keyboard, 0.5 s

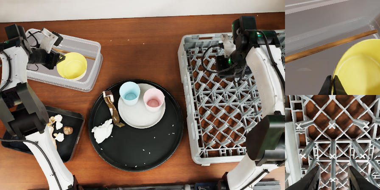R 282 741 363, -1 99 12, 100 1 5, 33. L -328 835 485, 48 78 40, 80 -19 -57, 4. Camera 902, 0 93 36, 100 0 0

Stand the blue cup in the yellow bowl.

R> x1 L> z20
